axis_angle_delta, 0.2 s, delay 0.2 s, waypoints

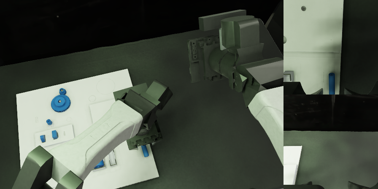R 340 -254 227, 75 0 -66, -1 -100 -1, 74. L 242 -66 46, 20 -3 -98, 4 -100 4, 43. Camera -2 -2 819, 46 -11 -88, -25 -97 -1

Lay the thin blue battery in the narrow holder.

right position: 0.0 0.0 -0.1; rotation: 0.19 0.92 -0.35 0.1
left position: -0.3 0.2 -1.9; rotation: 0.81 0.59 -0.01 2.9; gripper: 4.1
